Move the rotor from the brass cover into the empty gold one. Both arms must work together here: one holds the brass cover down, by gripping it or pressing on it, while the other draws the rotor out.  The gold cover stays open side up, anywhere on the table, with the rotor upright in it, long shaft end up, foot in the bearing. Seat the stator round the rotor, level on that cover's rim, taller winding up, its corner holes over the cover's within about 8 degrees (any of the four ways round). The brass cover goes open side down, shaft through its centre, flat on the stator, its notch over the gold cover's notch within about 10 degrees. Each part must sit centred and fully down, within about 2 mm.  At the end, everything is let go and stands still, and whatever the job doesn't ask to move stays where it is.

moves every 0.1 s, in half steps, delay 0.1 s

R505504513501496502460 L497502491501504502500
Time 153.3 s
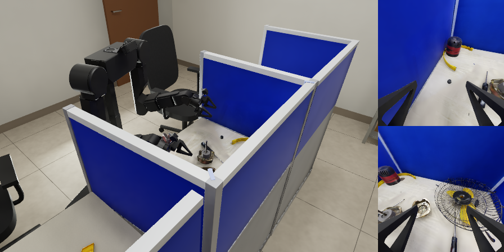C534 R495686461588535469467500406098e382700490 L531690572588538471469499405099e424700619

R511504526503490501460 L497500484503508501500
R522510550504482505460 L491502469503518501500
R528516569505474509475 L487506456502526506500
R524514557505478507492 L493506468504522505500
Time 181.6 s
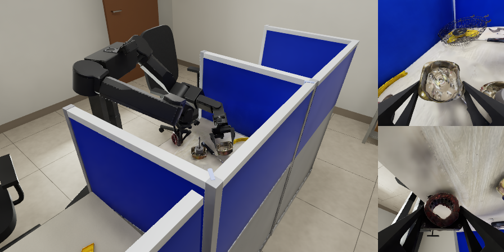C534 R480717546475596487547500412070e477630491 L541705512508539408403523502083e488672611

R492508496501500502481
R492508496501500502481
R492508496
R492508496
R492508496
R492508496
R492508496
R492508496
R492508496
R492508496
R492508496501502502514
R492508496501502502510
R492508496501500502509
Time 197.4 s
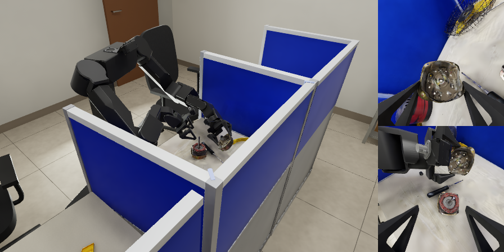C534 R502693525570571507512498401095e456647456 L542700517537530412434575498083e481677622

R510408522499494522500 L470496506502502470490
R516404516502498516500 L472500505502502476490
R512410511503498516500 L479500505500500477490
R516410509503500514500 L479500505500500477490
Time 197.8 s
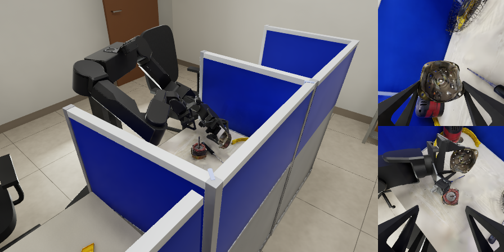C534 R501680528553584508514500401095e464629458 L540698519544522413453588499083e478678626

R514410510503500516500 L475502507503502478490
R519408512503500514500e513432508 L475500507503502478490
R520438503502502506500e506460506 L480502505500500487490
R530460502501504504500 L472498505500500483490
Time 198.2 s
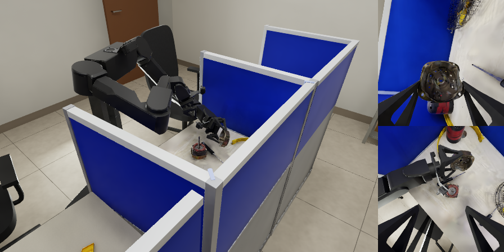C534 R502665530541591510515504401095e466617458 L539696521548516414469595500083e476678628

R522472503501504515500 L465492508504500469490
R531478504499506504500 L455488511505502465490
R527498503 L456488513503502465490
R511508502 L455486511503502465490
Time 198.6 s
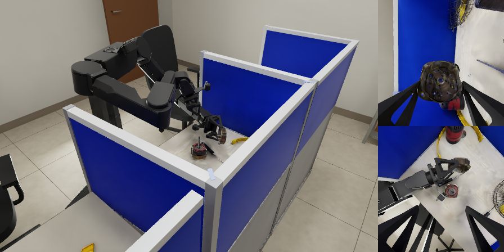C534 R505662530536593510513505401095e467613459 L536693523552506415492600503083e474679631

R506504500 L455488511503500467490
R504504501 L453488512503500467490
R504504501 L453486512503502465490
R503504501 L456486513503502465490
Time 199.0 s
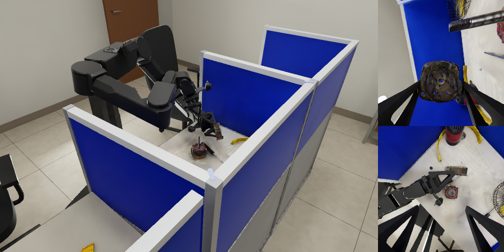C534 R506662530536593510513505401095e467613459 L530688526553494415520598506083e471679635

R500504500 L460488514503500465490
L458488513503500467490
L458490513503500467490
L456486513503502465490
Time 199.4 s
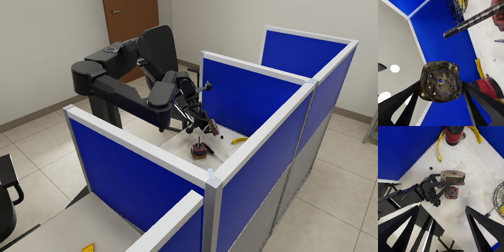C534 R506662531536593509513505401095e468613460 L525684528551482416547588510083e470678638

L458486515503500467490
L459484516503500467490
Re499490498 L458482515503502465490
Re499490498 L462484513503502467490
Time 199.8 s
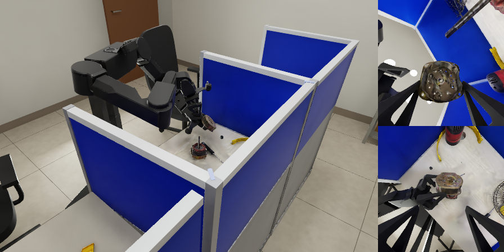C534 R506662531537592510513505401095e468613460 L519680531545472415570571514083e468677641

L466488512501500474490
R504492499 L470490511500500481490
R504492501 L471494508501502485490
R506492498 L473494507501502485490
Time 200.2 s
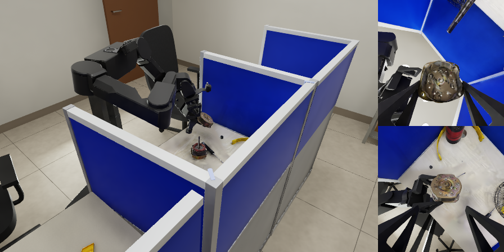C534 R506663531535593509513505401095e468613460 L515677533540466415582555516083e468676644

R504494499 L475492507499502485490
R502496499 L474494505499502485490
L474496505500502487490
L477496506500502489490
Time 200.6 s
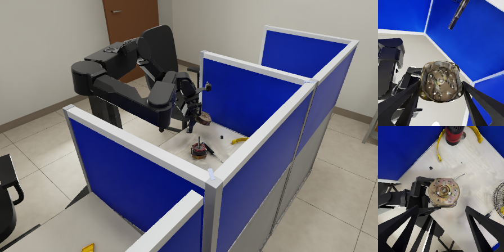C534 R506663531536593509513505401095e468613460 L512676534535462414588545516083e468675645

L480498505
L484502503
L485502501
L485504501
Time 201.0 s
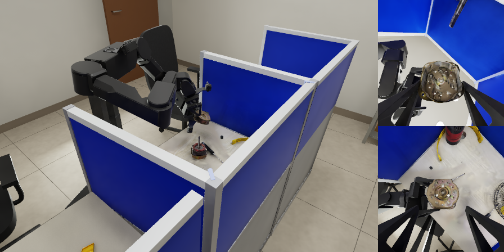C534 R506663531536593509513505401095e468613460 L511675534533461414590541516083e468675646

L485504501
L485504501
L490502501
L496500499
hold
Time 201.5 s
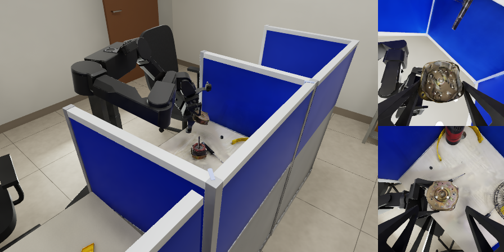C534 R506663531536593509513505401095e468613460 L510675534533461414590541516083e467675646

hold
R504504501
R509510501
R514524504
R515536505
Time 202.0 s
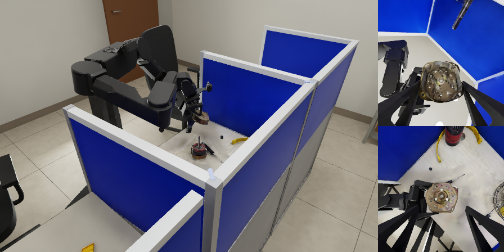C534 R508663530537592509513505401095e468613460 L510675534533461414590541516083e467675646

R508540506
R500542506
R501536508
R501532508
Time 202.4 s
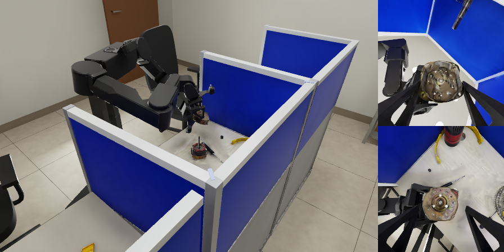C534 R511667530537592509512505401095e468615460 L510675534533461414590541516083e467675646

R501532508
R500530506
R498524507
R496524508
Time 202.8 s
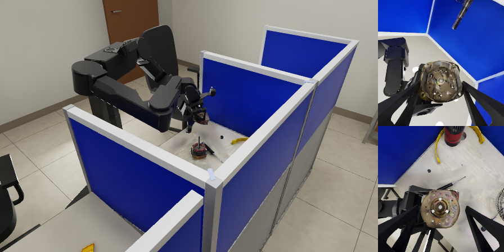C534 R512669531537592509512505401095e468618461 L510675534533461414590541516083e467675646

R498526507
R496526508
R494522506
R494516506
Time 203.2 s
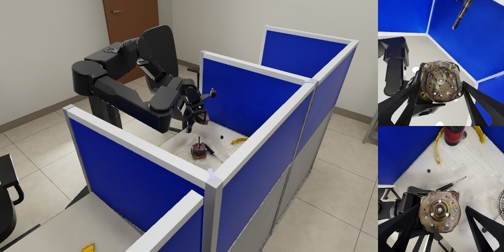C534 R513671531537592509512505401095e468619461 L510675534533461414590541516083e467675646

R494514506
R494514506
R494512506
R497506503500500500465
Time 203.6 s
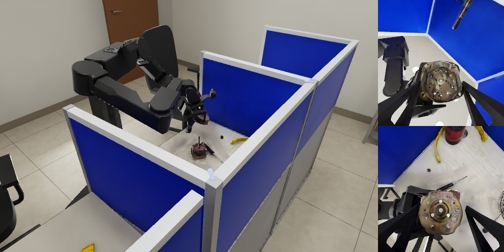C534 R512672531537593509512505401095e468620462 L510675534533461414590541516083e467675646

R498504501499500498465
R498502501500500500477
R498502501500500500477
R500502500500500500477
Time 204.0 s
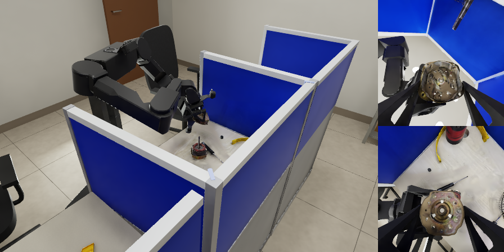C534 R512673532537593509513505401084e468620462 L510675534533461414590541516083e467675646

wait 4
L500500500500500500514
L500500500500498500512
L500500500500500500510
R500496500
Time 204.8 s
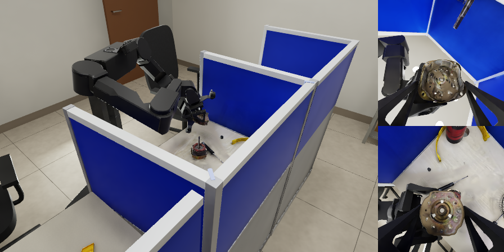C534 R512674532536593509513505401084e468621462 L510675534533460414590541515093e467675646

R502494499 L503504501
R502494499 L503504501
R502494499 L496510514
R502494499 L492516524
L482530546
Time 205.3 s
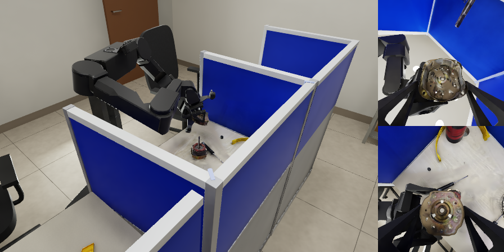C534 R512674532536593509513505401084e468621462 L509675535533459415590541515093e467675647

L478536563
L481532553
R499500498 L484524544e497470535
R500502494499500498490 L485514541501500502500e502470531
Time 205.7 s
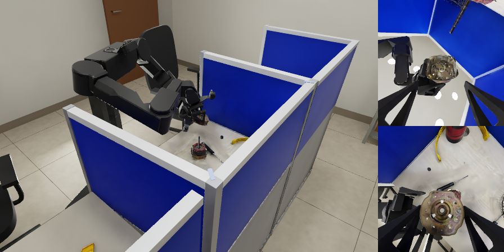C534 R512674532536593509513505401084e468621462 L505680545533460415590541516093e464671654

R498508484500502489490 L486512526
R496514478502504480490 L496500512
R481530464502506476490 L494494500
R475542458501506472490 L496496499
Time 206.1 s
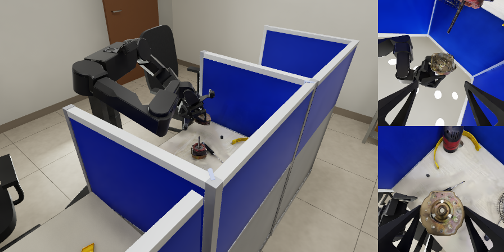C534 R514673529549587508511503401084e466624460 L504682550533461414590541516093e464668657

R469546460499506473490 L496498499e513490500
R470546464498506471490 Le515488501
R473550478500502481490
R473554484499500492490 L508488499
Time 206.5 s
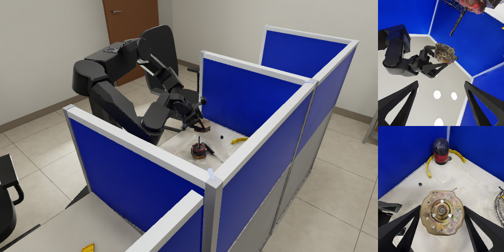C534 R512679521569572504506501400084e460635454 L502683550533462414589542515093e465667657

R485538486500502494490e471550489 L506490500
R489532493e476540493 L504494501
R492534494
R499524492 Le517486500
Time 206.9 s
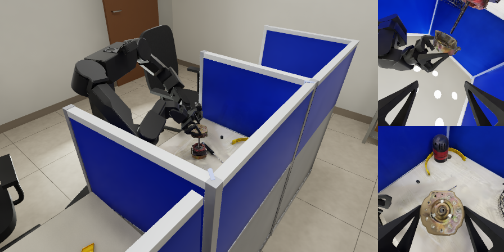C534 R509686521572569505507500400084e455644453 L503681550533461414590542515093e466667657

R504520488 Le519486500
R502522489 L497502499
R500522487 L497502499
R502520489 L497504499
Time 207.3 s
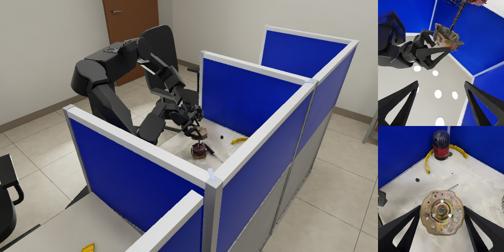C534 R509689521572570505507500400084e454646453 L504681550533461414590541515093e467665657

R502516489e483522495 L496504499
R502512489e486520496 L497504499
R499512490 Le512492498
R500508487 Le512492498
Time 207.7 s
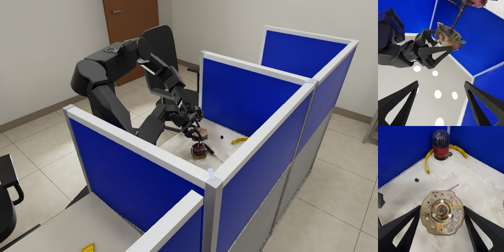C534 R510691521572569505507500400084e453649453 L503681550533461414590542515093e468665657

R500506489
R500506489 L504496505
R497506492 L503498503
R497504497
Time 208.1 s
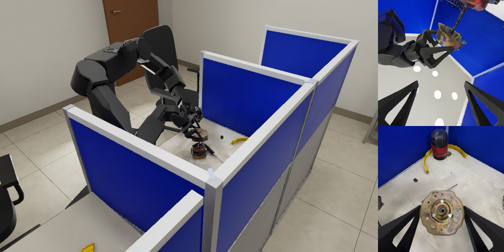C534 R510691520572569504505500400084e452649453 L503682550533461414590542515093e469664657

hold
hold
hold
hold
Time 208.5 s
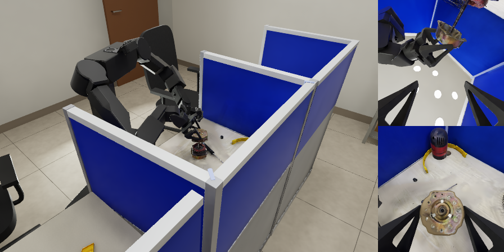C534 R510692519572569504505500400084e452650453 L503681550533461414590542515093e469664657

hold
R500502500
R498506501
R498510501
R500512500
R501510497
R501510497
